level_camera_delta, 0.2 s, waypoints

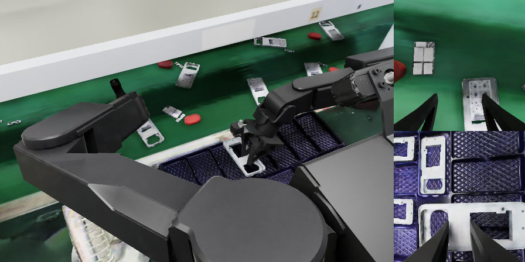R 137 650 449, -38 88 -30, -40 14 91, 26. L -217 688 629, -26 81 53, 86 -6 50, 56. Camera 747, 0 77 64, 100 0 0

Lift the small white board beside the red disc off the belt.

R503504542501502499495 L479496500500497501502
